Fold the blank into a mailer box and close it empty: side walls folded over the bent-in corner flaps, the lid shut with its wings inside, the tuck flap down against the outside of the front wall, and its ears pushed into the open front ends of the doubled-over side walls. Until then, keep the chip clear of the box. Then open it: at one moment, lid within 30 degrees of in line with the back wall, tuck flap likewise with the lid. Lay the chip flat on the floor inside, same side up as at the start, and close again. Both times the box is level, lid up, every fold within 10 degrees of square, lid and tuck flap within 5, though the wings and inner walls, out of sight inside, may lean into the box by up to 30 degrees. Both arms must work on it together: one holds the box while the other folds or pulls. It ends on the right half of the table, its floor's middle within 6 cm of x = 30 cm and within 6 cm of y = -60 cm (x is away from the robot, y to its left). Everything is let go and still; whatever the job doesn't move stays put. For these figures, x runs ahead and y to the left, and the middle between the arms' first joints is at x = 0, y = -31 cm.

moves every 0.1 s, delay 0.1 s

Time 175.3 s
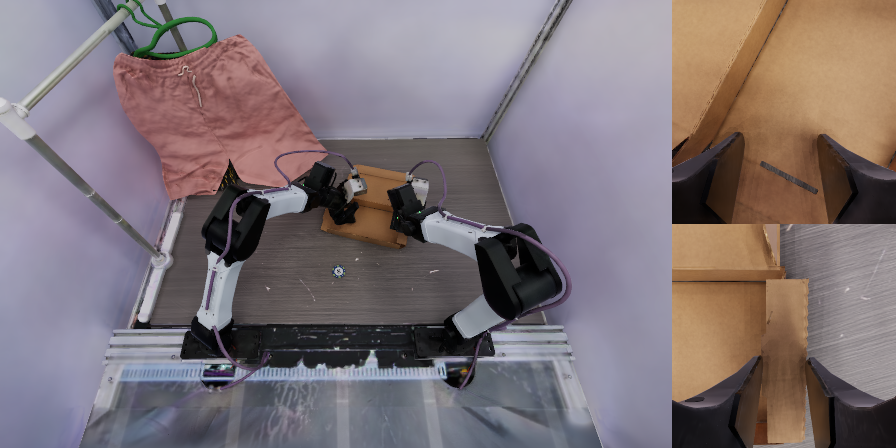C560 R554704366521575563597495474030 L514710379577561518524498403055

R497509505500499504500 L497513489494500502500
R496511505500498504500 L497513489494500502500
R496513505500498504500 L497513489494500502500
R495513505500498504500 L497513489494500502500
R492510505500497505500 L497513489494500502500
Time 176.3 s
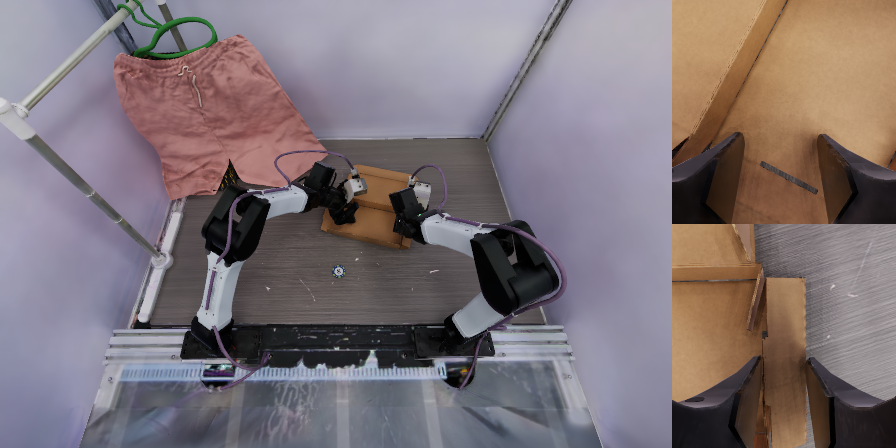C560 R557707366524575562596492472030 L514710379577561518524498403055

R489503506500497506500 L497513489494500502500
R489503506500497506500 L497513489494500502500
R488501506501497506500 L497513489494500502500
R487499506502497506500 L497513489494500502500
R487497506502497506500 L497513489494500502500
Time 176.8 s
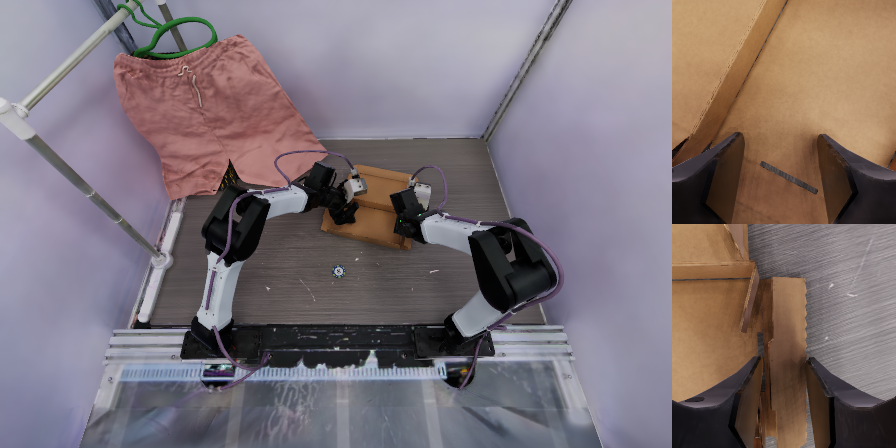C560 R558708366524576561596491472030 L514710379577561518524498403055

R487496506502497506500 L497513489494500502500
R487496506503497506500 L497513489494500502500
R487496506503497505500 L497513489494500502500
R487496506503498505500 L497513489494500502500
R491497504503497506500 L497513489494500502500
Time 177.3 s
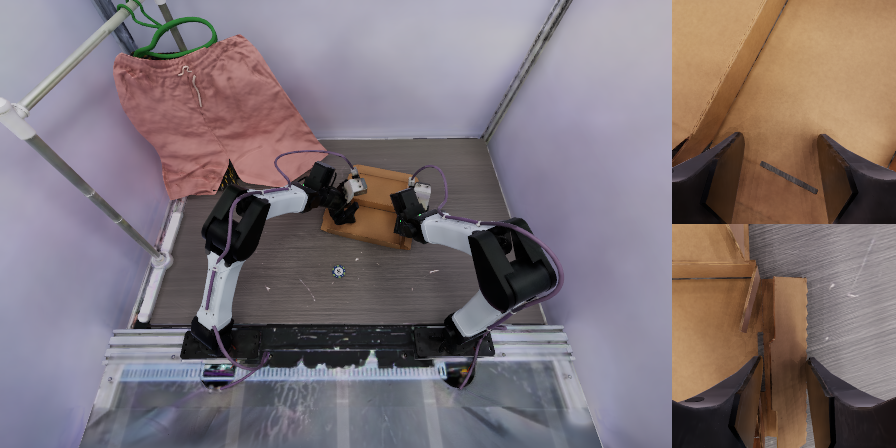C560 R558709366524576560596491473030 L514710379577561518524498403055

R494497503503497506500 L497513489494500502500
R498498501503497506500 L497513489494500502500
R501496499503498505500 L497513489494500502500
R501494499503498504500 L497514489494500502500
R501492500502499502500 L497514489494500502500
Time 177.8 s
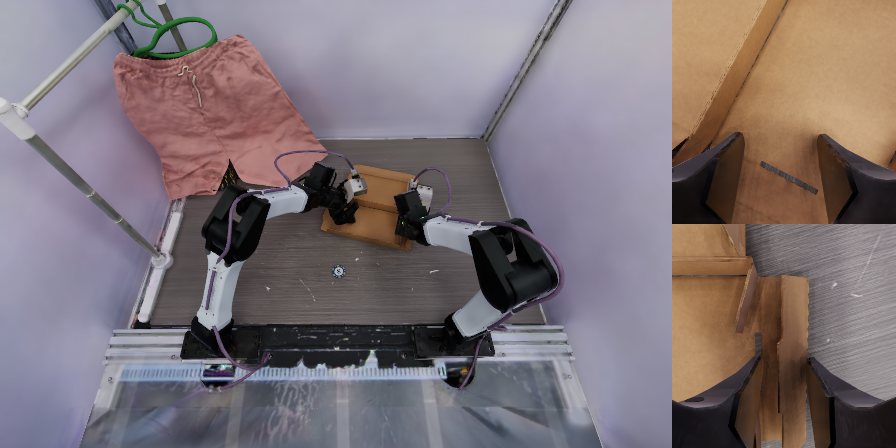C560 R558710365520576561597496474030 L514710379577561518524498403055

R501492500502499501516 L497513489494500502500
R502492500502500500516 L497513489494500502500
R505492499502500499511 L497513489494500502500
R510492498501502497500 L497513489494500502500
R510493498501502497500 L497513489494500502500
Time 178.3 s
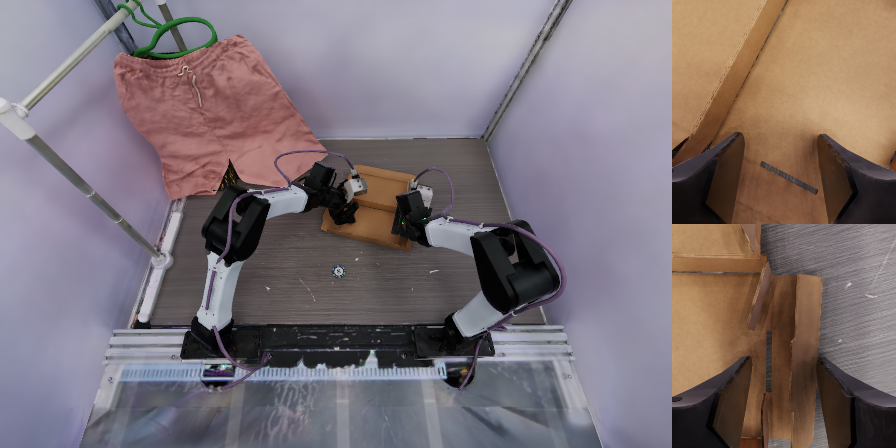C560 R556710365515577562597500477046 L514710379577561518524498403055

R509494499501502496500 L497513489494500502500
R513494497501502496500 L497513489494500502500
R517494495500501496500 L497513489494500502500
R519491494500501496500 L497513489494500502500
R521487495500502496500 L497513489494500502500
R521486496500502495500 L497513489494500502500
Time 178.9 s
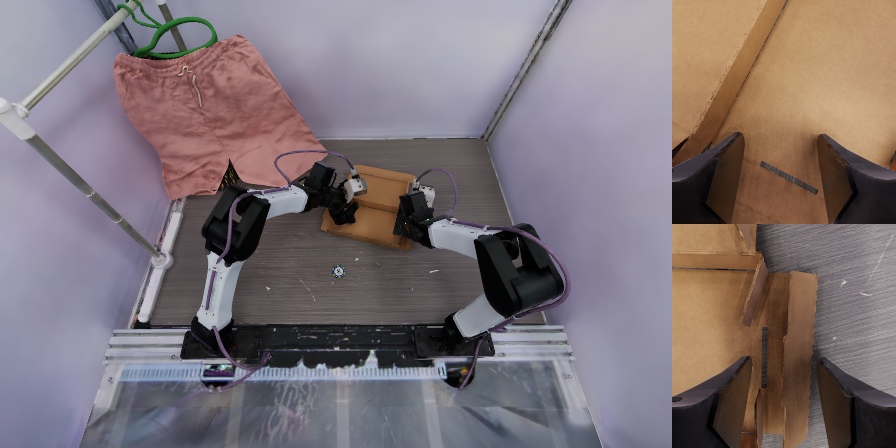C560 R558709365513576563597502478046 L514710379577561518524498403055

R522487494499502495500 L497513489494500502500
R523492492498503494500 L497513489494500502500
R523495491498503494500 L497513489494500502500
R522498490497503494500 L497513489494500502500
R523500488497503494500 L497514489494500502500
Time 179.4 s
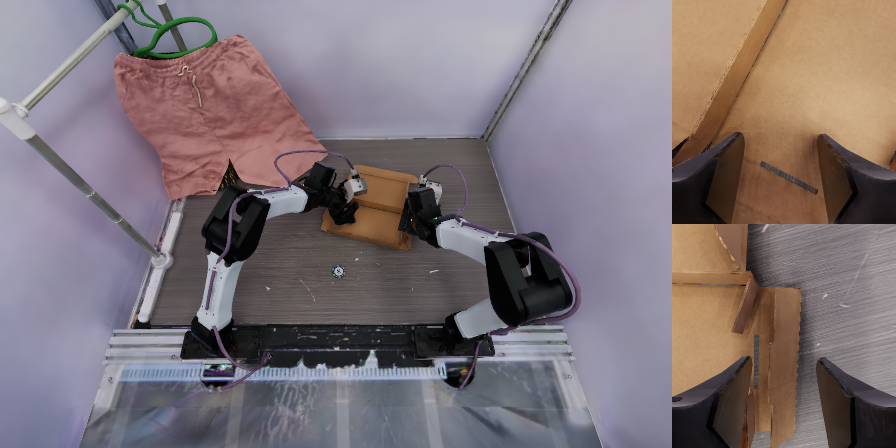C560 R561705366512575565597503478046 L514710379577561518524498403055

R520500489497503494500 L497513489494500502500
R518500490497503494500 L497513489494500502500
R515499492498503494500 L497514489494500502500
R514500492498503494500 L497513489494500502500
R514500492498503494500 L497513489494500502500
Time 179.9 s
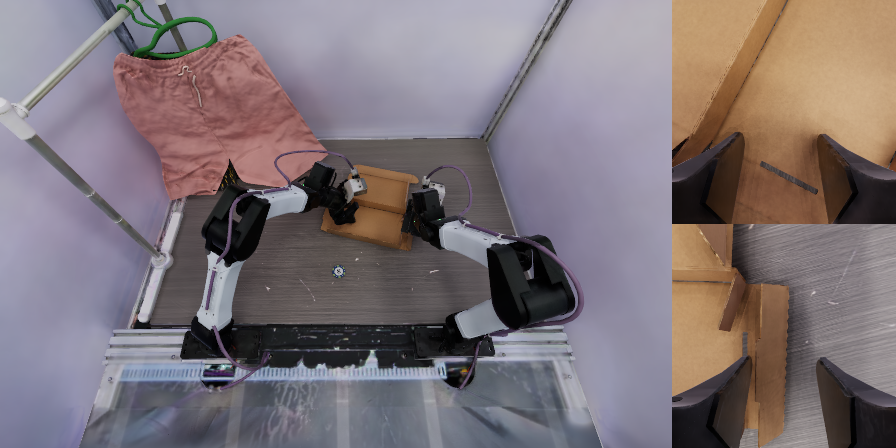C560 R562705365513575565597503477046 L514710379577561518524498403055

R514499492498503495500 L497513489494500502500
R514499494498503495500 L497513489494500502500
R512499495498503495500 L497513489494500502500
R508501496498502496500 L497513489494500502500
R504502497499501497500 L497513489494500502500
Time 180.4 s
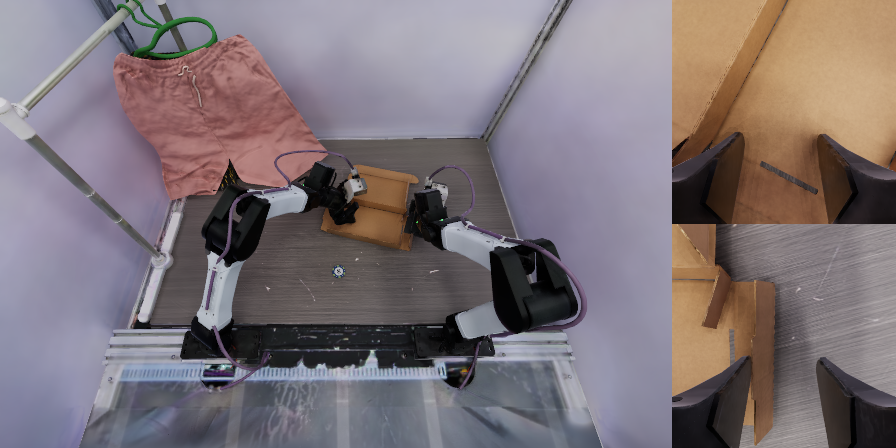C560 R565705363517576563597499476046 L514710379577561518524498403055

L497513489494500502500
L497513489494500502500
L497513489494500502500
R498500501 L497513489494500502500
L497513489494500502500
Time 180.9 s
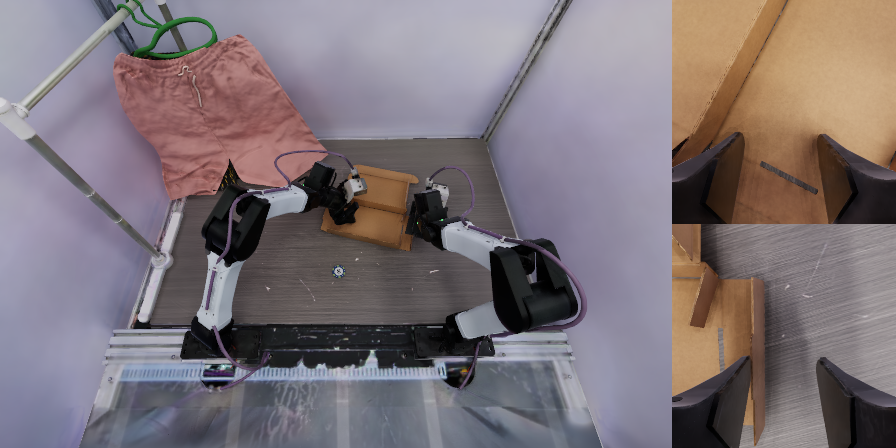C560 R566705363519576563597497475046 L514710379577561518524498403055

L497513489494500502500
R498496498499500501500 L497513489494500502500
R498491496497500500500 L497513489494500502500
R499482495497501500500 L497513489494500502500
R498472498498502501500 L497513489494500502500
R490472511497508503476 L497513489494500502500
R483478521496513505476 L497513489494500502500
R477489525492517505483 L497513489494500502500
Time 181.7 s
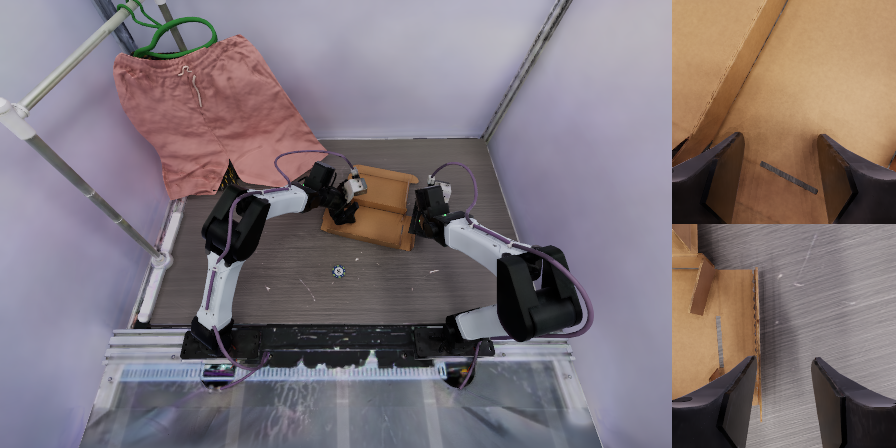C560 R565698364520578559596497471023 L514710379577561518524498403055

R477502520489517504500 L497513489494500502500
R484506510489514503500 L497513489494500502500
R488502507492511502500 L497513488494500502500
R491499507494509502500 L497513489494500502500
R489497511496508502500 L497513489494500502500
